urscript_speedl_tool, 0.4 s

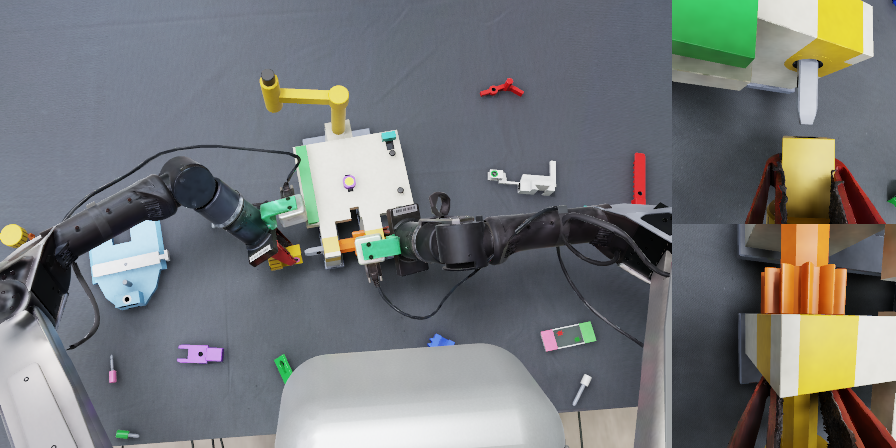R 91 964 236, -36 90 26, -18 -34 92, 18. L -80 968 208, 58 76 -30, 17 -47 -87, 24. Camera 1035, 0 97 26, 100 0 0

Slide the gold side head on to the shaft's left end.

speedl(in_tool([0.000, 0.000, 0.000, 0.00, 0.00, 0.00]), a=5) # right
rq_move(214) # right
speedl(in_tool([0.002, 0.000, 0.002, 0.00, 0.00, 0.00]), a=5) # left
rq_move(205) # left
